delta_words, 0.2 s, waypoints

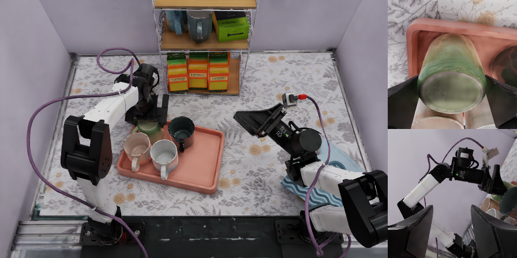R 113 707 456, -73 -29 61, 0 90 43, 52. L -178 887 543, 2 97 26, 100 0 -7, 87. Camera 975, -2 86 50, 100 3 0

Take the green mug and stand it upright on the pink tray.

R down 1 near 1 cw 1 close 16 L close 41
